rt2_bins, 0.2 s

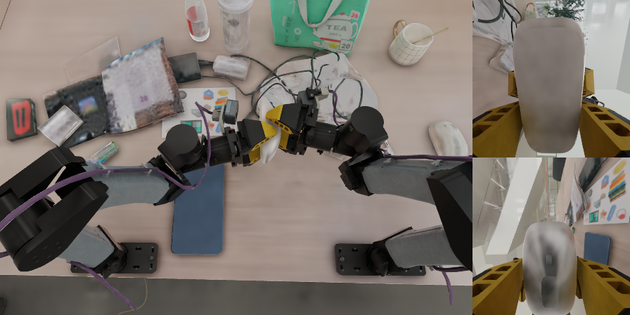R 271 -52 175, 26 96 -1, -3 0 -100, 66. L 236 -47 175, 26 -97 -2, 1 -1 100, 65. Camera -1 5 752, 32 2 -95, 1 -100 -2

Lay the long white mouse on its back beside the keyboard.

0 128 128 129 128 128 128 1 128 128 128 128 128 128 113
